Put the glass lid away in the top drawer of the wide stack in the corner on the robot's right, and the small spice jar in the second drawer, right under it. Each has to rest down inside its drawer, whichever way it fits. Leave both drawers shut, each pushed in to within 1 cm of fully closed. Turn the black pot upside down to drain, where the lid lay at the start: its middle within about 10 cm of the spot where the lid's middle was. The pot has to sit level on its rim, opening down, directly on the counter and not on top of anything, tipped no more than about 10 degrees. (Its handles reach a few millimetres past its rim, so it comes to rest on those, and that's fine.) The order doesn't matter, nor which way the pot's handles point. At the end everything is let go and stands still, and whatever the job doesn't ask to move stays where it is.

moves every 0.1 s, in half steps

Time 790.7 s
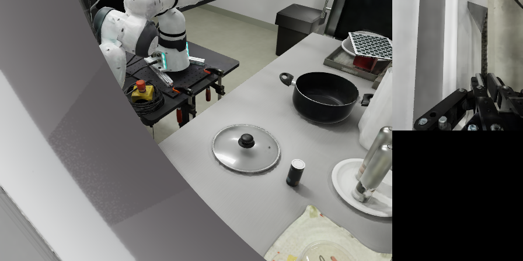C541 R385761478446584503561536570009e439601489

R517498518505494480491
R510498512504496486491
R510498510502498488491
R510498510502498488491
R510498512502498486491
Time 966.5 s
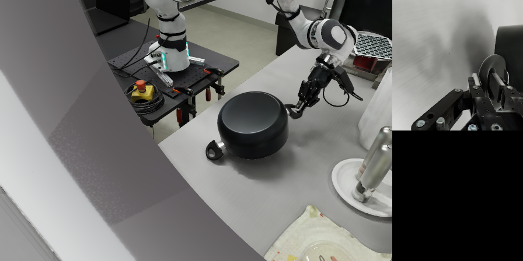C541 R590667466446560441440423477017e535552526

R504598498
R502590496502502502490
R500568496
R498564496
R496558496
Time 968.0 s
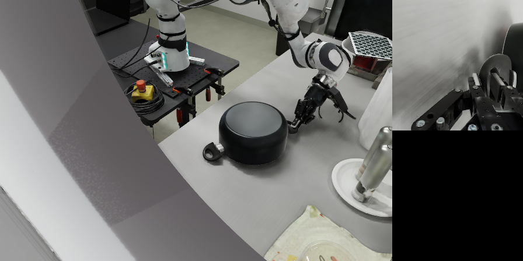C541 R591686466443558442441422479017e541568525

R496528496
R496526496
R496524496
R494524498
R494522500
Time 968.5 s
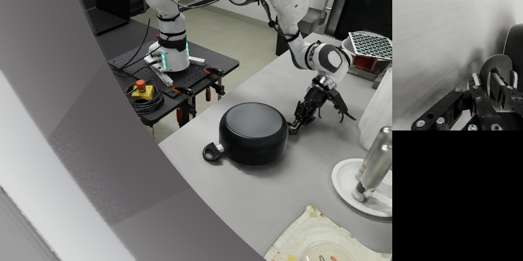C541 R591687465444559441441422478017e541569525

R494516502
R494508504
R494506504
R494506504
R510496510502500500514
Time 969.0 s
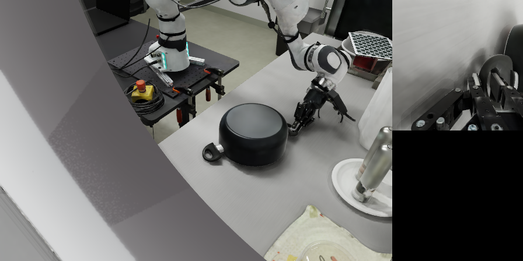C541 R591688465445559441441423478017e541569525

R524488515502500500514
R537476521502502498514
R547468527504502498506
R549440527510500496500
R545410523514500494500
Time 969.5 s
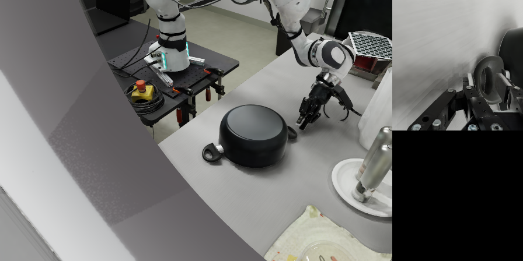C541 R597684467447561441438425477030e541567527

R535376519518502489500
R527350517522502487500
R508382516520502491500
R490422514514500498500
R480466515510500504500
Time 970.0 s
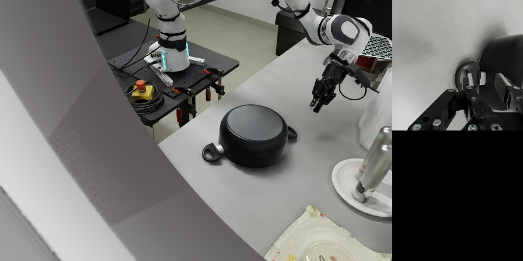C541 R604664467452569446432432473030e537555527

R478494517508500506500
R482502517508500506500
R488500514506500504500
R492494510
R494490504
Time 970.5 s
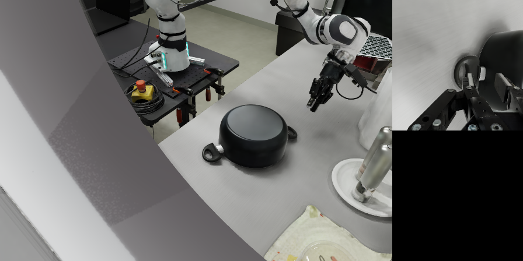C541 R602665469452570448433432470030e536554526

R494490502
R496490500
R498494500
R498496502
hold
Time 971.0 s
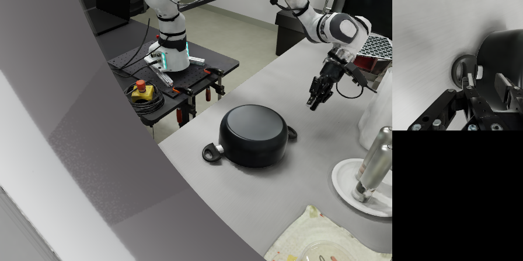C541 R602664470451570448434432470030e535554526

hold
hold
hold
hold
hold
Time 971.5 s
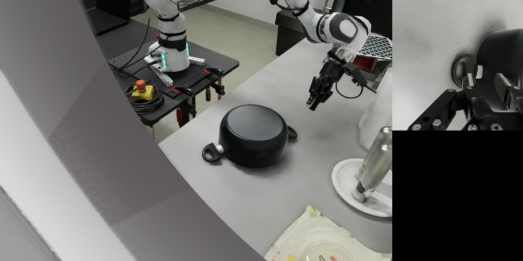C541 R601664470451570448434431470030e535554526

hold
hold
hold
hold
hold
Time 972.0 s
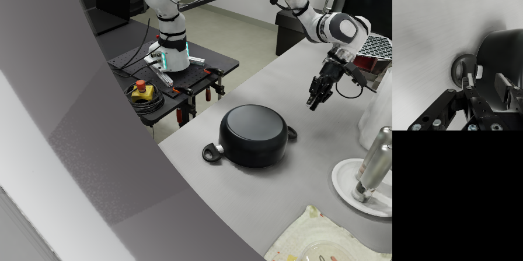C541 R601664470451570448434431470030e535554526

hold
hold
hold
hold
hold
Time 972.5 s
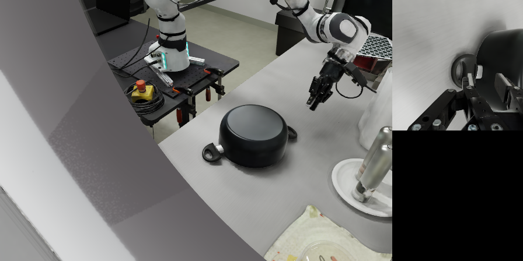C541 R601664470451570448434431470030e535554526

done
